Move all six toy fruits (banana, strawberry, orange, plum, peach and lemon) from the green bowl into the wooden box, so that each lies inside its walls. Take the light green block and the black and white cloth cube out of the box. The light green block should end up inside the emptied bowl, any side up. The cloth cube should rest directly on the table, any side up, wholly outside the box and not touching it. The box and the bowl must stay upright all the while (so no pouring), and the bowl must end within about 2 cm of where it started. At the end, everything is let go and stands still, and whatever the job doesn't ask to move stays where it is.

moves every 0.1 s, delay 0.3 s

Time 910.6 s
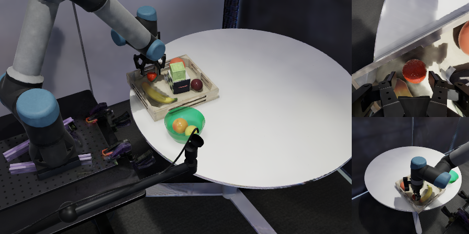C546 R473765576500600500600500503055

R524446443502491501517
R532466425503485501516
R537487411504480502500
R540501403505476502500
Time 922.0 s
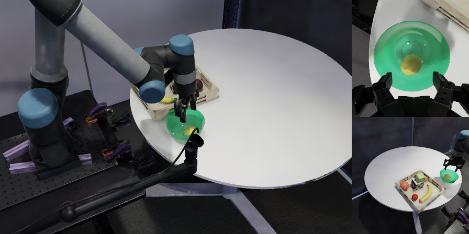C546 R513749494509599493549501587069

R502552497502505501500
R501546498
R501540498
R500533499
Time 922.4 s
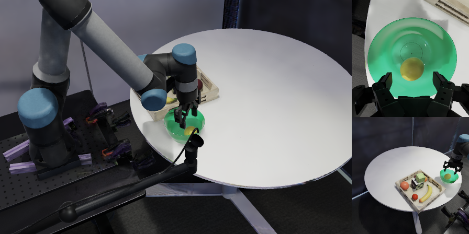C546 R513757493507600496556500583069

R500527499
R500519499
R500513499
R500509500500500501460
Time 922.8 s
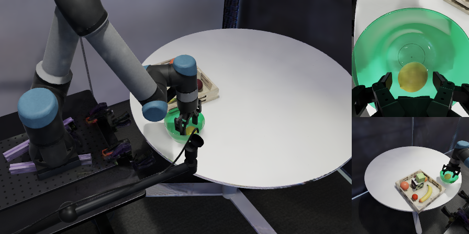C546 R513767493507600496558499582069

R499506500500500501460
R499502500500500501460
R499498500500500501460
R500497500500500500460
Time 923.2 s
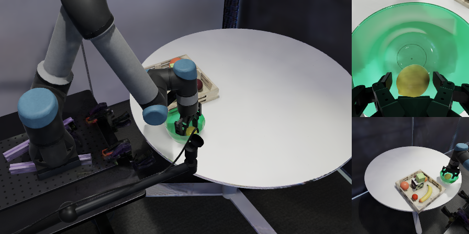C546 R514770493507600496558499581068

R500500500500500500460
R500500500500500500460
R500500500500500500460
hold
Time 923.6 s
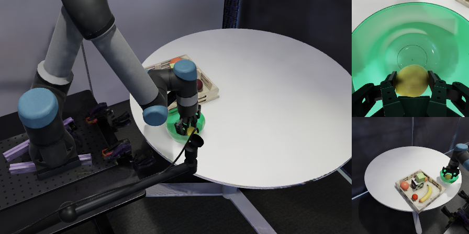C546 R513771493506600496558500581051

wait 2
R499493500
R499486501
R496467504
R494451506
R486441518500505500490
R479437528501511500490
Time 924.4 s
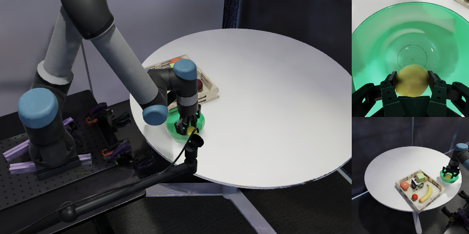C546 R513770493506600496558500581051

R473446539501527500490
R469457546502541500490
R465468552503553500490
R463476555503561501490
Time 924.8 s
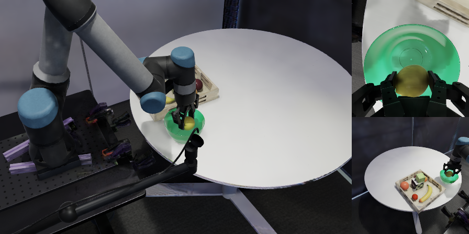C546 R510758496505600496561500579051

R462481557504565501490
R461484558504567501490
R463489556504567501490
R465494554504567501490
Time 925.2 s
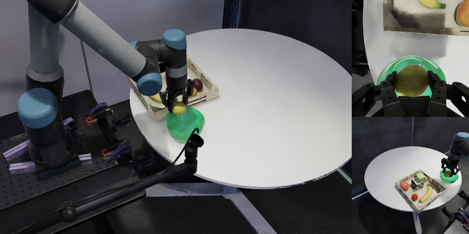C546 R502750507503600496587499549051

R466510552503555501490
R467525551502543500490
R473543541501528500490
R479556531501516500490
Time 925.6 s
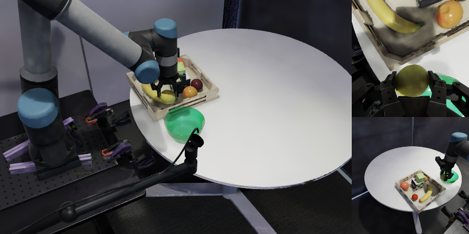C546 R492748521500600499600500495051

R486555520501508500490
R492551512500504500490
R495541506
R497532504
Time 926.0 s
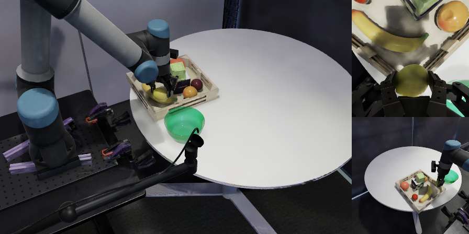C546 R486756531500600500594500467051

R498522502500500500514
R499513501500500500514
R499507501500500500514
R499504501500500500514
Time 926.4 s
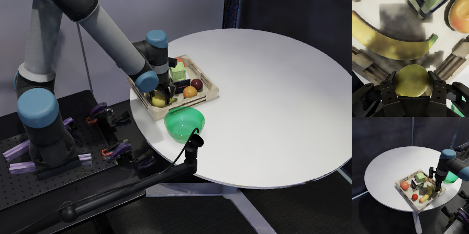C546 R484767533500600500594500465051

R499502501500500500510
hold
hold
hold
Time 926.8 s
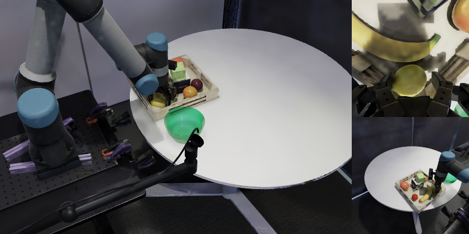C546 R484769533500600500594500465065

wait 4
R500493500
R500486500
R502467501
R503450503
R510436512500499500500
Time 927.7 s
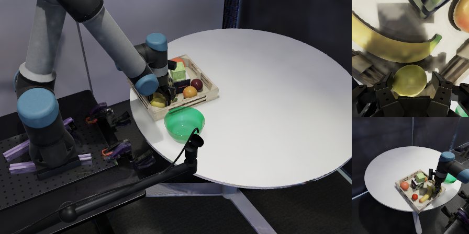C546 R484769533500600500594500465065

R515427521500497500500
R524429535500482500500
R531434545501468499500
R537445555501456499500
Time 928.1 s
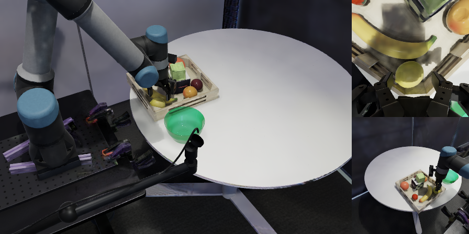C546 R484760534499600500594500465065

R541454561501449499500
R539464559501453500500
R536472556500459500500
R529479545500470500500
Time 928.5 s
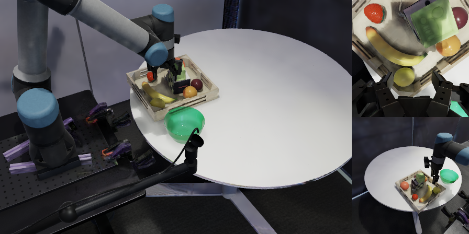C546 R491745543500600500599500486065

R522485534500479500500
R515490522500487500500
R510494513500493500500
R506496507500496500500
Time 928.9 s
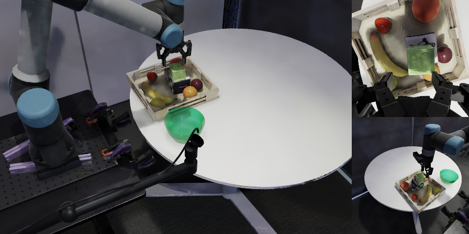C546 R499738557500600500598500521065

R504497504
R502498502
R502498502
R501499501
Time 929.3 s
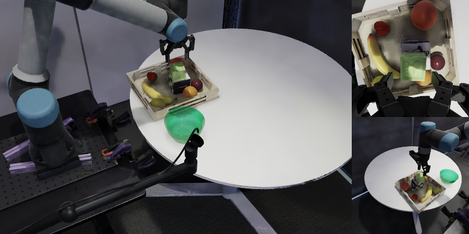C546 R502736561500600500596500529065

hold
hold
hold
R499508501500504500500
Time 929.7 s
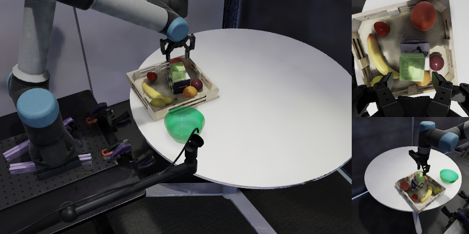C546 R502736561500600500596500529065

R499516502500507500500
R499529502500507500500
R498541501500507500500
R498542500500504500500
R498540500
R498534499
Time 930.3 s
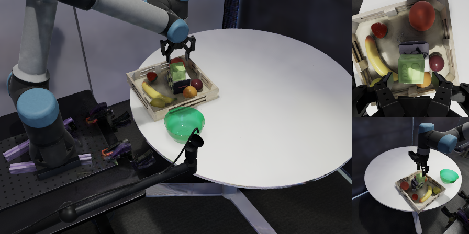C546 R503738562500600500597500526065

R498529499
R498521499
R498514499
R498508499500501500460
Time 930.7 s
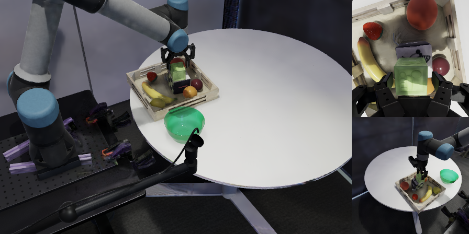C546 R503748562500600500597500523065

R498504499500501500460
R498501499500501500460
R499498499500500500460
R499498499500500500460
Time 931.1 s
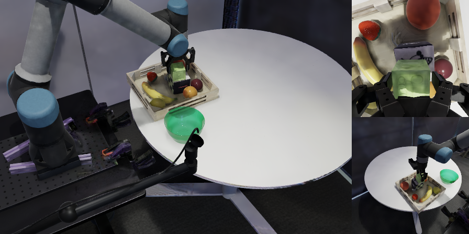C546 R502751562500600500597500523065

R499497500500500500460
R500497500500500500460
R500497500500500500460
R500497500
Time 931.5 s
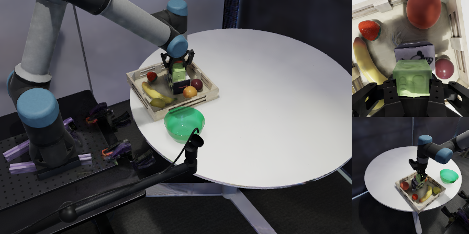C546 R502752562500600500597500523043

R500497500
R500497500
R501498500
hold
hold
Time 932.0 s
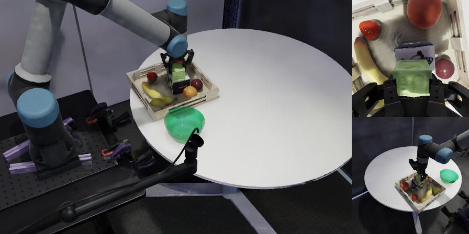C546 R502752562500600500597500523043

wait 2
R501493499
R501486498
R502480481
R504477465
R506478440
R507481419
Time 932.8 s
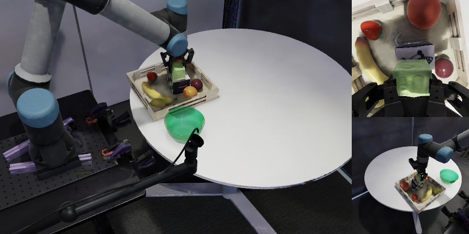C546 R502750561500600500597500523043

R508484403
R508485393
R508487388
R508487385
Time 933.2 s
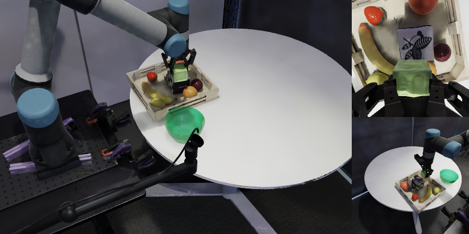C546 R504744549500600500597500523043

R507498389
R507510394
R505534413
R503554431
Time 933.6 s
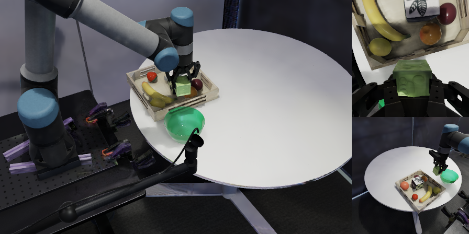C546 R507740523500600500597500523043

R501566455
R499573472
R498565485
R497557492
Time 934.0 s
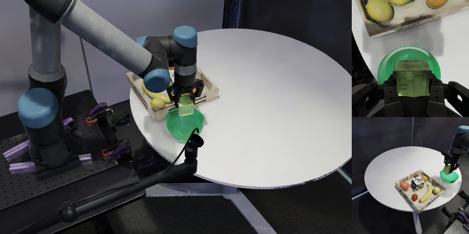C546 R509746502500600500597500523043

R497544496
R497535498
R497525499500500501521
R497517499500500501521
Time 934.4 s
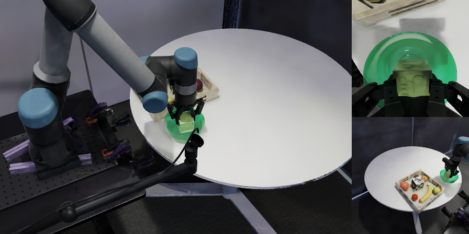C546 R510761497500600500597499523043

R497511499500500501521
R496507499500500501521
R496505499500500501514
R497504499
